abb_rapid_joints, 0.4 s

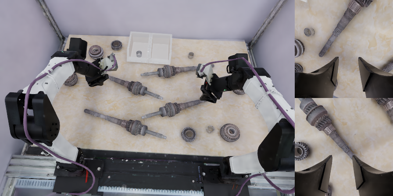R joints 2 87 67 -51 -37 -62, 317 -214 140, 23 63 -74, 94 -33 2, 46. L joints -2 97 77 -47 26 69, 384 253 125, 32 -44 -84, -93 -30 -20, 46. Camera -81 16 840, 46 2 -89, 4 -100 0
T_ROB_R: MoveAbsJ [2.2,86.6,67.5,-51.0,-37.2,-62.3], vmax, fine, tool0;
T_ROB_R: g_MoveTo 46.4;
T_ROB_L: MoveAbsJ [-2.0,96.9,76.6,-47.0,25.6,68.6], vmax, fine, tool0;
T_ROB_L: g_MoveTo 46.2;

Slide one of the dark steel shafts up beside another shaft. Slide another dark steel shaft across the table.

T_ROB_R: MoveAbsJ [2.5,98.5,78.0,-65.2,-29.7,-88.7], vmax, fine, tool0;
T_ROB_R: g_MoveTo 45.7;
T_ROB_L: MoveAbsJ [-4.1,112.7,95.9,-63.2,18.8,90.3], vmax, fine, tool0;
T_ROB_L: g_MoveTo 46.3;
